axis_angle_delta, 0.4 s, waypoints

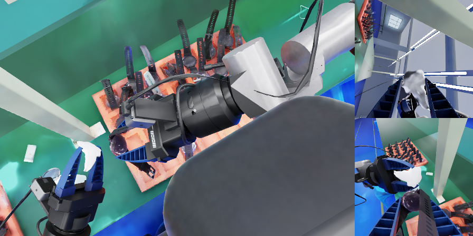R 253 78 322, 22 83 -50, 92 -35 -16, 45. L 269 140 320, 62 -72 31, 13 48 87, 44. Camera 129 26 897, 19 -12 -97, -52 -86 0

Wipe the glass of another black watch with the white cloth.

right position: 0.1 0.6 -0.2; rotation: 0.70 0.18 0.69 0.1; gripper: 0.0
left position: 0.0 0.0 0.0; rotation: 0.77 -0.64 0.07 0.1; gripper: 0.0
